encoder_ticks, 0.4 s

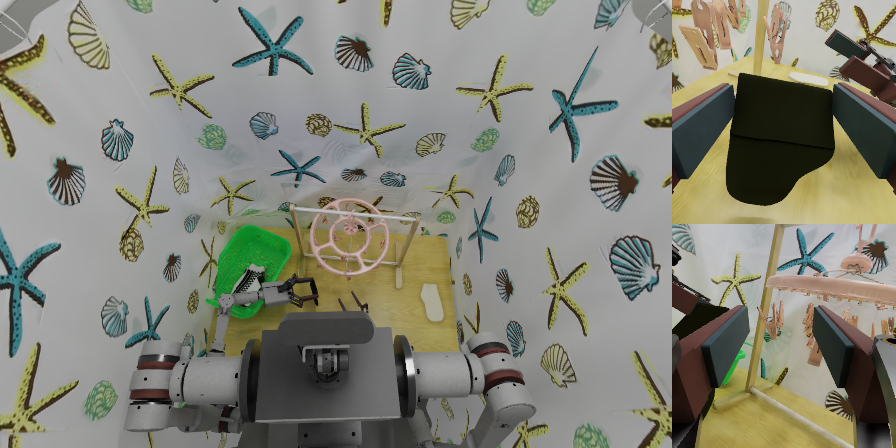R joints 66 -95 -97 -82 -33 -55 7, 313 -66 219, 82 47 34, 41 -88 24, 47. L joints 89 96 -81 -104 -64 75 60, 355 53 212, 22 -94 -26, -95 -26 15, 66. Camera -95 -10 1450, 50 -2 -86, -2 -100 1
2796,967,948,1115,1668,1420,2133,47,3062,3136,1127,864,1320,2901,2732,66

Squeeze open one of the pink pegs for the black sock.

2796,967,948,1115,1668,1420,2133,46,3189,3133,1083,880,1183,2738,2928,60
